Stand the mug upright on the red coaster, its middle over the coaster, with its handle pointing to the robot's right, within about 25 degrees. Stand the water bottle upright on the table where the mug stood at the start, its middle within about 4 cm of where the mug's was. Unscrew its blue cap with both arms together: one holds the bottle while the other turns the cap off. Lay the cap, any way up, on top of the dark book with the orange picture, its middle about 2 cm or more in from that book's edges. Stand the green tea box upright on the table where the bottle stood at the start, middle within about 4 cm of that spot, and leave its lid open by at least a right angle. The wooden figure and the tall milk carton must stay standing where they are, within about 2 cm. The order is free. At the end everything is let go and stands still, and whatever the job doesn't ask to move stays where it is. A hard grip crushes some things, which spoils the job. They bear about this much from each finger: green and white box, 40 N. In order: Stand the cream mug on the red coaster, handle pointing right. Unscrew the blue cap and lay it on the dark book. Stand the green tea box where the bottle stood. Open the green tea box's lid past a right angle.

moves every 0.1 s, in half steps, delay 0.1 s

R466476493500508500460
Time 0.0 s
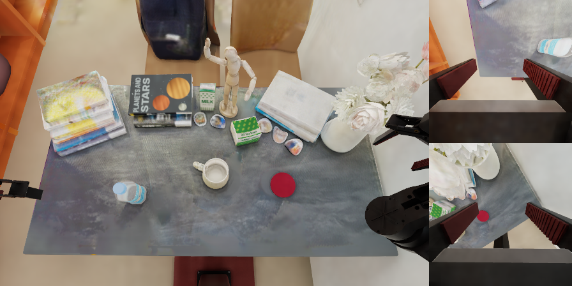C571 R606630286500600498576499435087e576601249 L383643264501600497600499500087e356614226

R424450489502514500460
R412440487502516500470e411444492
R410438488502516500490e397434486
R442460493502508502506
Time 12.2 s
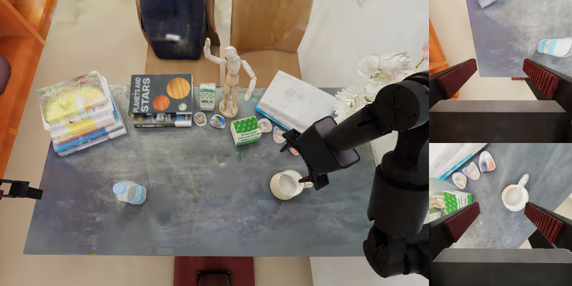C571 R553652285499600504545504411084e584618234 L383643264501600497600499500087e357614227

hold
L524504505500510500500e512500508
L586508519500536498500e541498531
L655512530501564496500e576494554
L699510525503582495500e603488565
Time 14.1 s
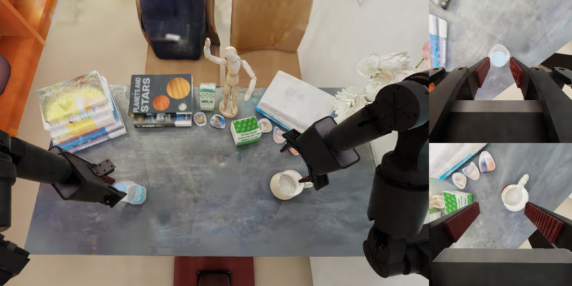C571 R553652285499600504545504411084e584618234 L436651269500600500571500429043e383611241

L498526502
L500520502
L500510500500498500460
L500504500500500500460
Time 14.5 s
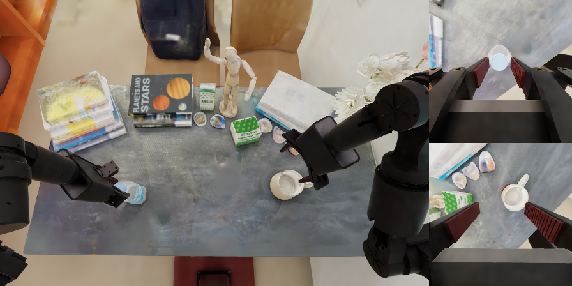C571 R553652285499600504545504411084e584618234 L436655269500600500571500429039e381613239

L500500500500500500466
L500500500500500500471
L500500500500500500470
L500500500500500500471
L500482500
L500466500
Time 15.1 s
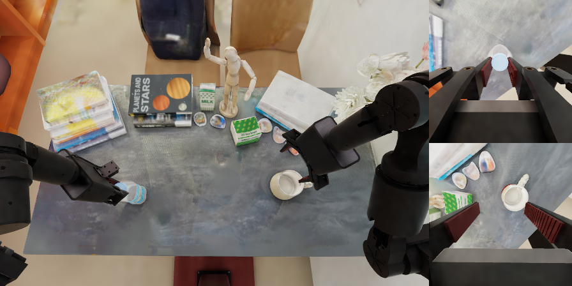C571 R553652285499600504545504411084e584618234 L435655269500600500571500429030e381612239

L500454500
L500446502
L502468502
L502490502
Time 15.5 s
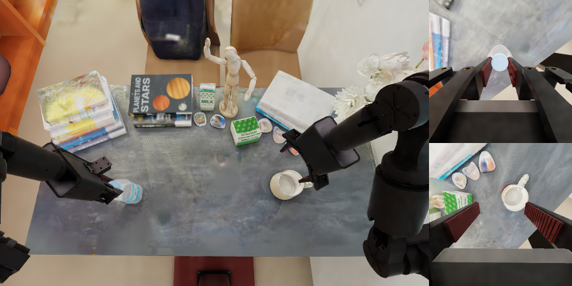C571 R553652285499600504545504411084e584618234 L435647270500600500571500430030e383610242

Le493494504
hold
hold
hold
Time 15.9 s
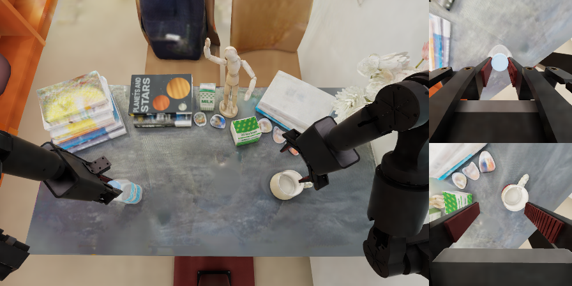C571 R553652285499600504545504411084e584618234 L435646269500600500571500429030e384609243

hold
L509502502e502498502
L532504506498502498490e516494509
L561506510495504497490e536486515
L587508517493504497490e553480522
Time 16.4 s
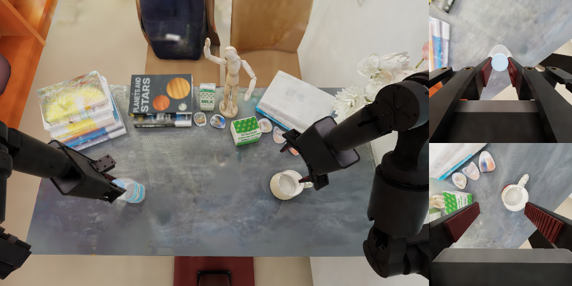C571 R553652285499600504545504411084e584618234 L439647270500600499571499429030e386607245

L610510521493506497490e571470527
L621510523495506497490e579464527
L625512524496504499490e586456523
L625510524e590450521
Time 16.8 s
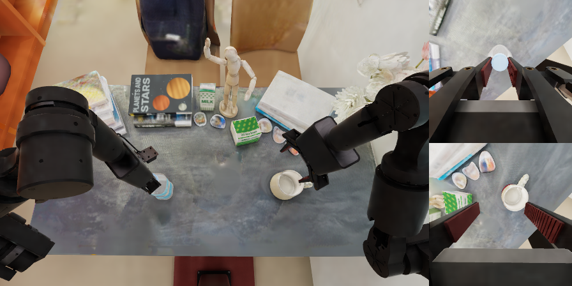C571 R553652285499600504545504411084e584618234 L462649275502600494568495427030e400601249

L619506525500504500490e591446514
L610504529502502502490e587444509
L596500530507500503490e580444504
L581498528507500503490e571446500
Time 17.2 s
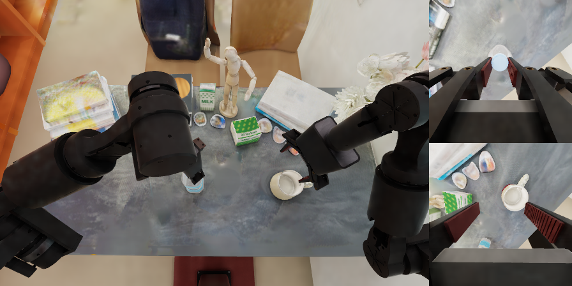C571 R553652285499600504545504411084e584618234 L485651280501600495567496426030e418591252

L562498526507498503490e558456496
L546494523506498501490e544466495
L527496515e524480497
L509498506e510490500
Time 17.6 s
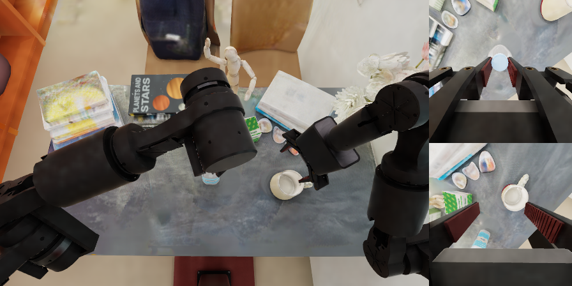C571 R553652285499600504545504411084e584618234 L497651285500600499567499426030e429583252

hold
hold
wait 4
R488506500499500504500e499502496
R453524501497506517500e497512484
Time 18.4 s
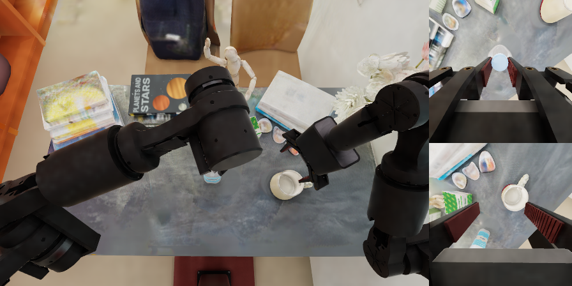C571 R553652285498600504545505411084e583618233 L498651286500600499567500426030e430582252

R412544499493514534500e494522469
R378550494488522549500e491530455
R360544492483530558500e489534445
R360528494479534559500e489530445
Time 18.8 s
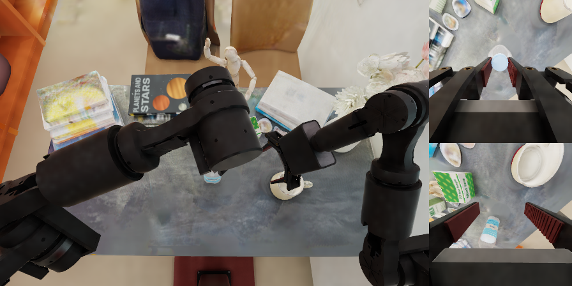C571 R533661286471596501529510405084e582623227 L498651286500600499567500426030e430582252

R375510499477536556500e490524451
R407498504479532545500e492518459
R448496504485522527500e495512475
R482498502494508511500e498504488
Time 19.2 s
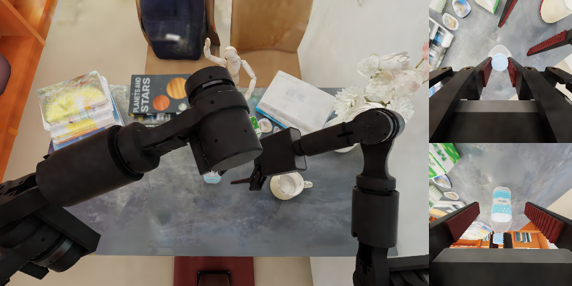C571 R510663286439579499503501400084e581627218 L498651286500600499567500426030e430582252

hold
hold
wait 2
R480524500e492502491
R440570498e479502476
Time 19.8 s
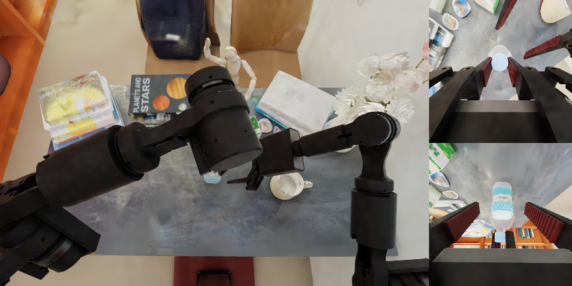C571 R508663286436577500500500400084e580628216 L498651286500600499567500426030e430582252

R433580493e476502472
R464542493e487502486
R491512496
hold
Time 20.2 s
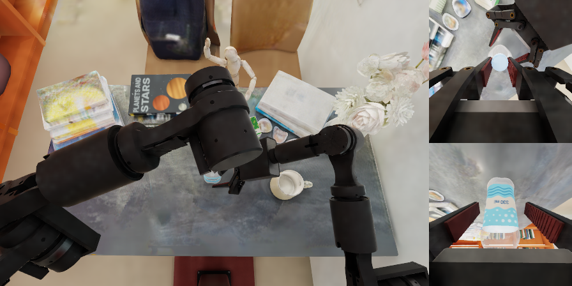C571 R498674285436577499501499400084e577628212 L498651286500600499567500426030e430582252

hold
hold
R500500500500500500460
R500500500500500500460
R500498500500500500460
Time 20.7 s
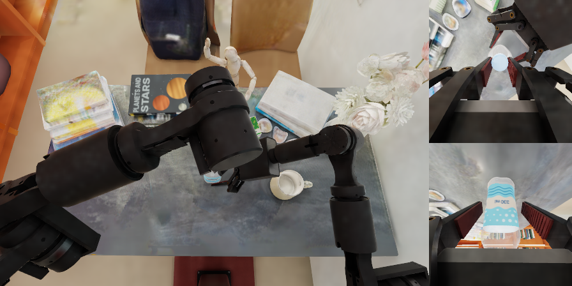C571 R498674285436577499501499400068e577628212 L498651286500600499567499426030e430582252

R500500500500500500460
R500500500500500500460
R500500500500500500460
hold
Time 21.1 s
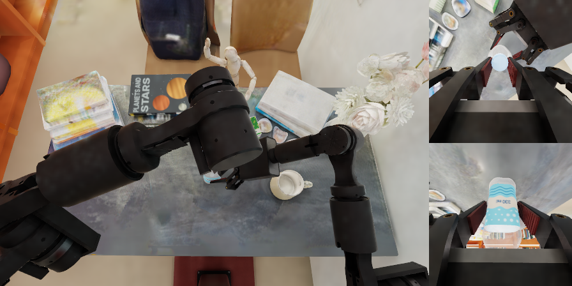C571 R498674285436577499501499400060e577628212 L498651285500600499567499426030e430582252

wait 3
L500500500502458502490
L502500500500416502490
L500500498500408500490
L500500498500408500490
L500500498500410500490e496496503
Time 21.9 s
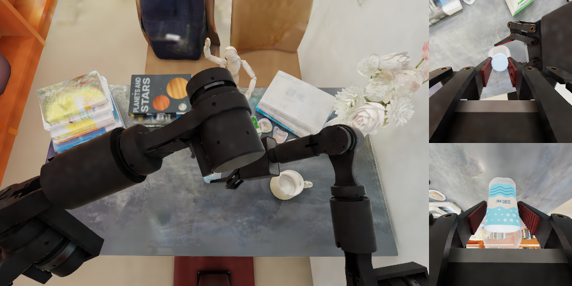C571 R498674286436577499500499400060e577628212 L498650286500600500597500478030e431583251

L500500500500410500490e495494505
L498500502500408500490
L500500500500408500490
L500502498500410500490
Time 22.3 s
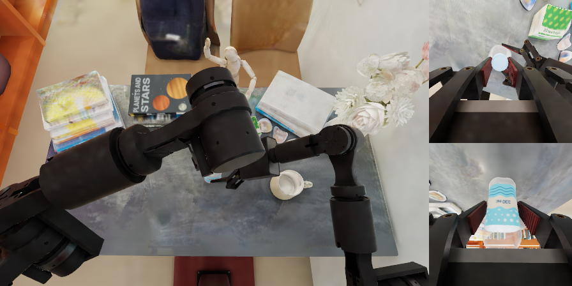C571 R498674286436577500500499400060e577628212 L499650286501600500588499548030e431583251

L500502498500408500490
L500500498500450500490e495494505
L500500498498492500490e493490507
L496500503
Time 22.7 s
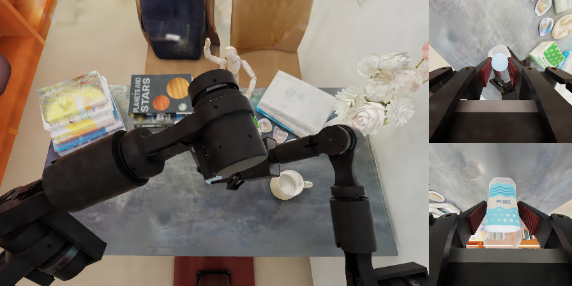C571 R499675285437577499501499400060e577628212 L499650285501600500555499584030e432584250

hold
hold
hold
L498484500
L498466500
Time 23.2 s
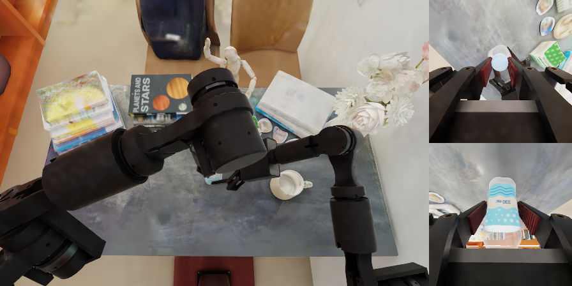C571 R499675285437577499501499400060e577629212 L499650285501600500554500584030e432583250

L500450500
L500442500
L502464502e496472511
L502490502e493484507
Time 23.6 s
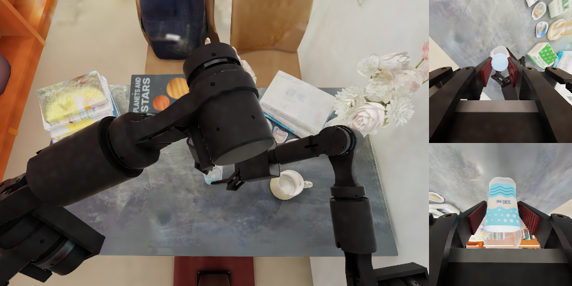C571 R499675285436577498501499400060e577629212 L499641286500600500554500584030e433578252

hold
hold
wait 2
L498508519502498498490e492506502
L487530568506490489490e473520507
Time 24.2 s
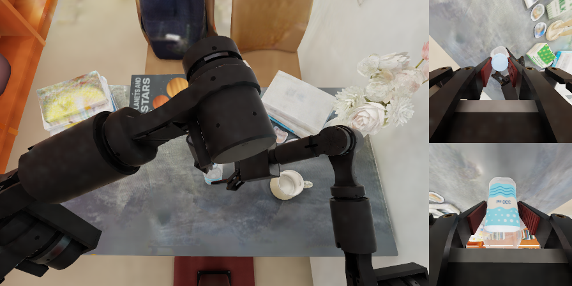C571 R499675285437577498501499400060e577629212 L499640286500600500554500584030e431577253

L461558630511482482490e447538511
L422582679514476481490e429546512
L376598707522472485490e416552509
L339600702525474491490e413552503
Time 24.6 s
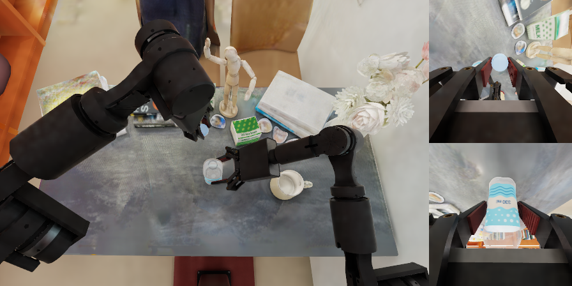C571 R499675285437577498501499400060e577629212 L489652316512599511543485589030e421584255

L319594675524478499490e416548499
L332576630521482504490e432536495
L384550574513488504490e454524495
L448522527504494501490e481510498
